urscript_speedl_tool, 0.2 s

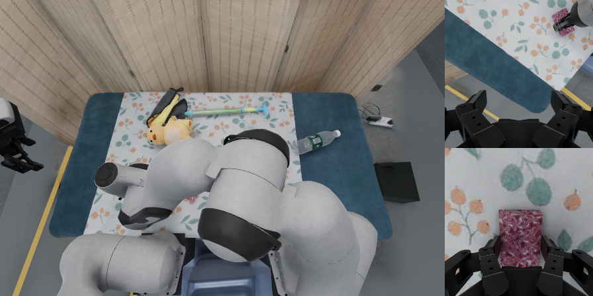R -335 855 151, -4 100 2, 89 5 -45, 52. L -553 546 208, 0 100 0, 56 0 -83, 85. Camera 873, -1 92 39, 100 1 0

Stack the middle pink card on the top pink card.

speedl(in_tool([0.016, 0.018, -0.077, 0.00, 0.00, 0.00]), a=5) # right
rq_move(180) # right
speedl(in_tool([0.000, 0.000, 0.000, 0.00, 0.00, 0.00]), a=5) # left
rq_move(0) # left
